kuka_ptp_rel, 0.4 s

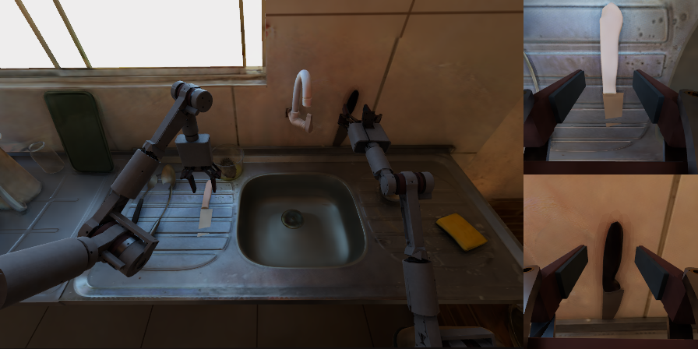R joints 120 -91 -92 -95 -7 36 6, 789 -280 238, 100 -4 -1, -4 -100 0, 55. L joints -134 -100 122 -78 -20 122 -40, 628 188 55, -7 0 -100, 0 -100 0, 55. Torso joints 626. Base. Head 0 46. Camera 113 0 648, 70 1 -72, 0 -100 -1

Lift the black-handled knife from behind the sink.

R: PTP_REL {A1 2.78, A2 0.53, A3 0.13, A4 4.00, A5 0.53, A6 -1.24, A7 0.15}
R: GRIP(56.4)
L: GRIP(56.5)
